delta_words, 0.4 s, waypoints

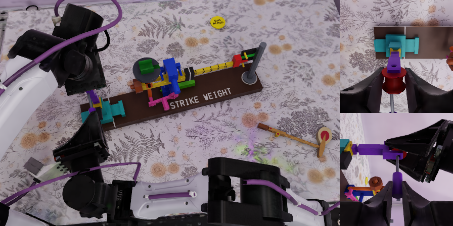R -175 624 274, -32 1 95, -3 -100 0, 14. L -193 629 363, -13 87 47, 96 0 27, 29. Camera 813, -1 91 42, 100 1 0

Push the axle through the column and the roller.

R left 1 up 4 tipaway 0 close 14 L away 1 tipaway 0 close 29
